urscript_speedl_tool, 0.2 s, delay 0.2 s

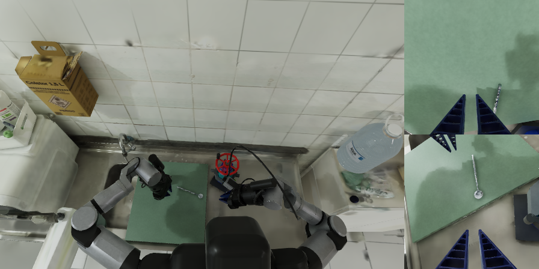R 75 1051 237, -71 69 11, 42 30 86, 16. L -181 1112 277, 16 98 -6, 36 -1 93, 16. Camera 1170, -1 88 48, 100 1 0

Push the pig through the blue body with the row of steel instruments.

speedl(in_tool([0.007, -0.004, 0.059, -0.07, -0.06, -0.14]), a=5) # right
rq_move(217) # right
speedl(in_tool([0.001, -0.002, 0.000, 0.00, 0.00, 0.00]), a=5) # left
rq_move(213) # left
